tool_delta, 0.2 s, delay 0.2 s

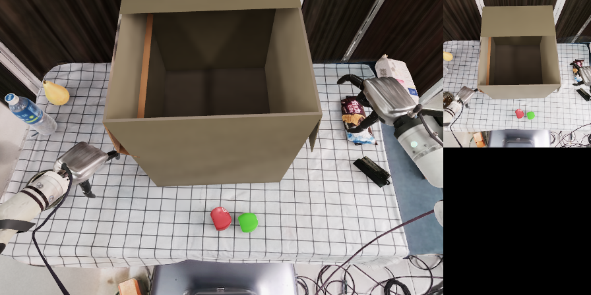R 288 573 352, -58 79 22, -21 -40 89, 105, tips -18 63 141, -24 158 141, -27 81 82, -41 81 70, -57 80 61. L -323 699 223, 5 100 -3, 41 1 91, 102, tips -17 61 142, -10 153 146, 9 80 89, 27 80 84, 43 78 76. Camera 882, -1 92 40, 100 2 0

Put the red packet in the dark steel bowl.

R500500500500500500501i500500500 L469470534502507504501t500500500i500501500
